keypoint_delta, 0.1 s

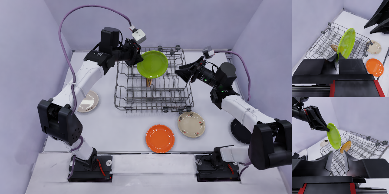R 161 578 487, -80 -3 59, 57 25 78, 40. L -18 560 537, 75 40 52, 55 4 -83, 5. Camera 858, 1 86 50, 100 -1 0

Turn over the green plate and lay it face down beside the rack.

R498499497501499501495494495 L503500497505494496511494489
